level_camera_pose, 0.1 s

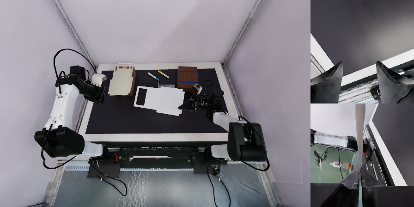R 131 659 351, -98 5 21, 12 93 35, 2. L -348 650 398, 18 91 36, 91 -1 -42, 49. Camera 855, -2 87 49, 100 3 0
R533665338402505521512593535002 L413663349518591536591499458049

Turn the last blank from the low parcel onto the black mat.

R527678336401509509511598516000 L413663349518591536591499458050
